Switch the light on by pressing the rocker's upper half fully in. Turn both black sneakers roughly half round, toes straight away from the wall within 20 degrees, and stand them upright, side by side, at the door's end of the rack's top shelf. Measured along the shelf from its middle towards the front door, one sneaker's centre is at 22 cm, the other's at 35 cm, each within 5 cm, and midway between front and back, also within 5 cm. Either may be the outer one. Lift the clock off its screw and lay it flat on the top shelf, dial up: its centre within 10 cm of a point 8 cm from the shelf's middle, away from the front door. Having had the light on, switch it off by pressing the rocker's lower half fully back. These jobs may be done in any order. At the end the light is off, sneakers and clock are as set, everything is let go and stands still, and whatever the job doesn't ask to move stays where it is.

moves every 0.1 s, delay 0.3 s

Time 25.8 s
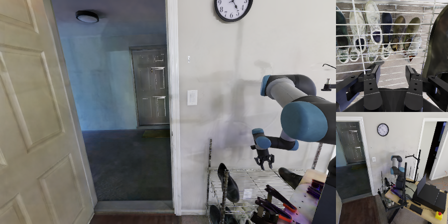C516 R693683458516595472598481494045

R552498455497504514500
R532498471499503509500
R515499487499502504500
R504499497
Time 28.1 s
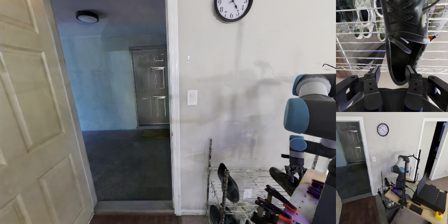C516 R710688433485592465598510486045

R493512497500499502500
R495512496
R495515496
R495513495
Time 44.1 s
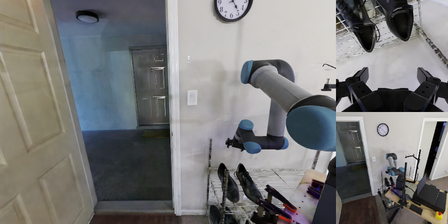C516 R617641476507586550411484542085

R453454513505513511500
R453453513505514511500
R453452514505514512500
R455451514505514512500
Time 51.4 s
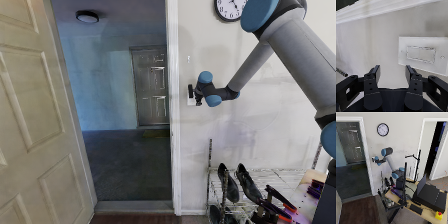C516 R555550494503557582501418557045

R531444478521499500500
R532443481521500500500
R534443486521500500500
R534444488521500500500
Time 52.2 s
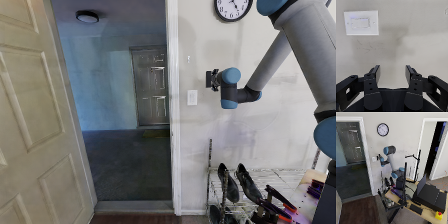C516 R576512480502508600500400508045

R533442502521499500500
R532441504521500500500
R531440507521500500500
R530440509522500500500
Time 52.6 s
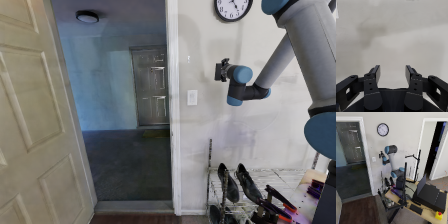C516 R589493480501482598500402482045

R529439511522499500500
R527440513522500500500
R525441515521500500500
R523442517521500500500
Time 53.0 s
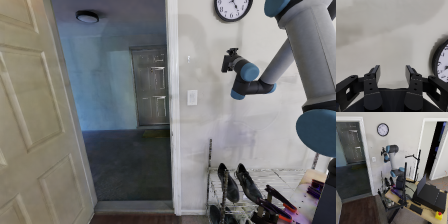C516 R600472483501457590499410457045

R521442519520499500500
R518443521520499500500
R516444523521499500500
R514444524521500501500
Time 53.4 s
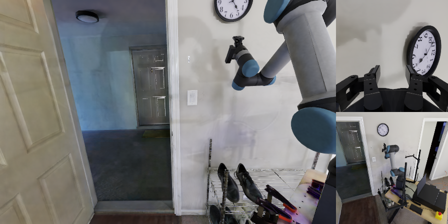C516 R609450489501435576499424435045

R508465516513500500500
R503485507505500500500
hold
hold
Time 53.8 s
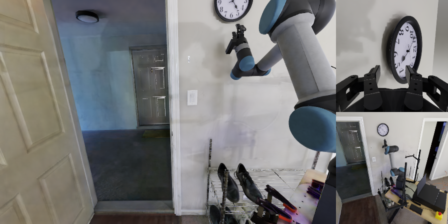C516 R614431497501418557499443418045

hold
R499491508
R497472524
R495454537
R494457533
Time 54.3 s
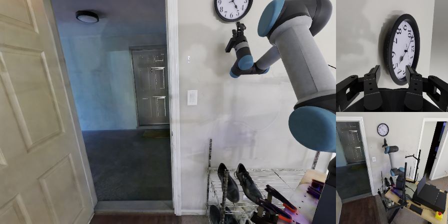C516 R614431498500418558499442418045

R496477518
R498494505
hold
hold
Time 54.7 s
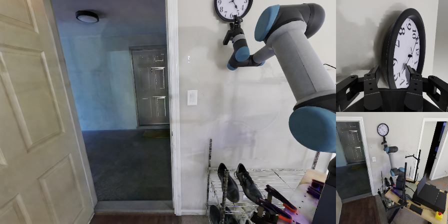C516 R613417508500418557499443418045

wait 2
R499501500500500500460
R499501500500500500460
R499500500500500500460
R499500500500500500472
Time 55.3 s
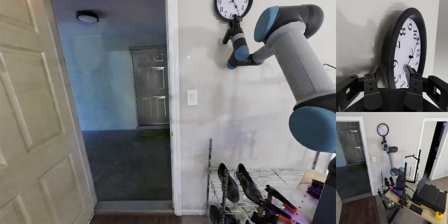C516 R613417508500418558499442418044

R499500500500500500479
R500500500500500500479
R500500501500500500479
R500500501
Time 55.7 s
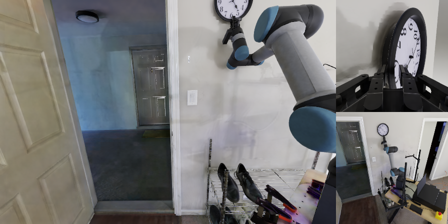C516 R613417508500418557499443418021

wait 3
R500497500
R500493500
R500492500
R500492499
R500493494
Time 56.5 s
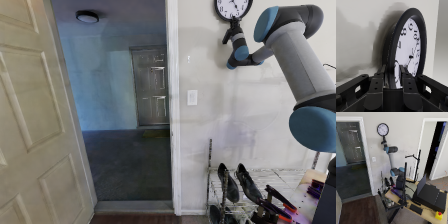C516 R613416508500418558499442418021

R500492489
R500492484
R500492482
R500493485
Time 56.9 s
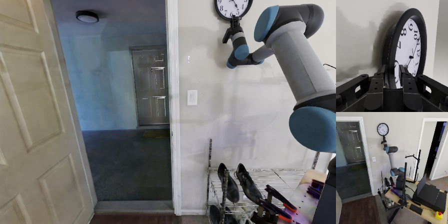C516 R613415507500418558499442418021

R500492484
R500491483
R501490480
R501491483
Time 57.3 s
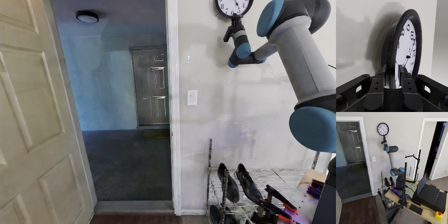C516 R612414503500419558499442419019

R501491483
R501490483
R501489481
R501488481
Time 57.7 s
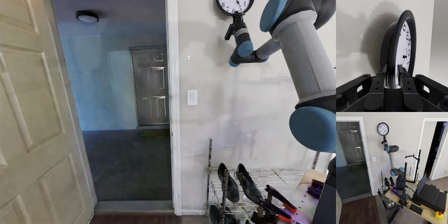C516 R612413498500419558499442419016

R501488481
R501490484
R501483473
R501475462
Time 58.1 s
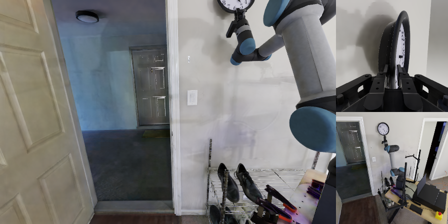C516 R612410492500419558499442419014

R501475462
R502483474501500500490
R502489482501500500492
R502489482501500500492
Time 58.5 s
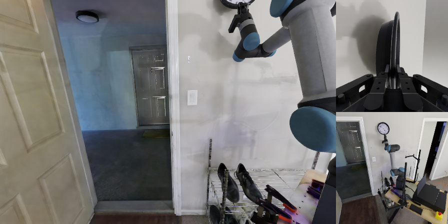C516 R611404482500418558499442418009

R501488481502500500492
R501489481
R501488481
R501490484
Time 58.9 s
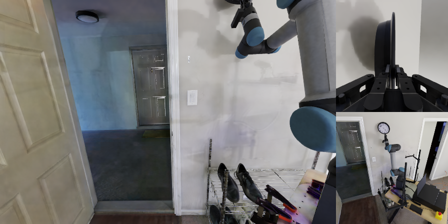C516 R612401477500418558499442418009

R501489484
R501489483
R501488480
R501488481502500500492
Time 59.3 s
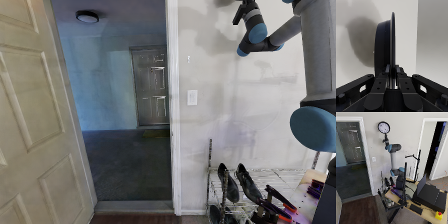C516 R611399472500418557499443418008

R501489481
R501488481
R501489480
R501489481502500500492
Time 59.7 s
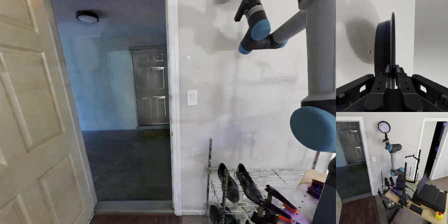C516 R611396467500418557499443418008

R501479469503500500492
R501467457503500500492
R500455452503500500492
R500452457
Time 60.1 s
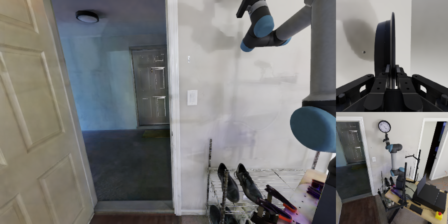C516 R611393461500417556500444417008

R500467473
R501483485
R501497496
R501497496
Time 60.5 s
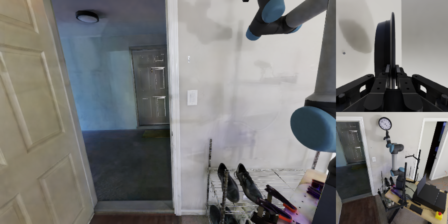C516 R611379447501416555500445416008

R501497496
R501498497
R500499498
hold
hold
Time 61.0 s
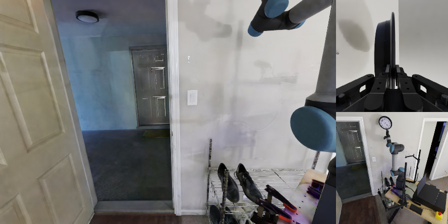C516 R611378446500416554500446416008

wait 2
R504510505500502501492
R514538520496505502492
R528581538491510505492
R542624548485514508492
R532593533489511506492
R538610525487513506492
